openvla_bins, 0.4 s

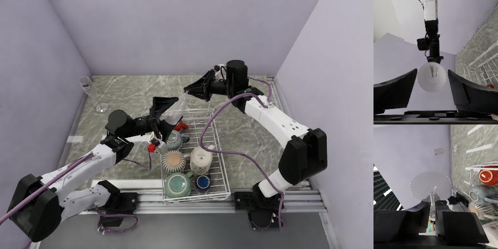R 6 -136 698, -90 -19 39, 18 65 74, 9. L -32 -48 624, 98 -20 -4, 17 64 75, 86. Camera 854, 1 -51 -86

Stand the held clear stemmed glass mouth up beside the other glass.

128 128 128 128 128 128 0 128 129 128 128 128 128 135
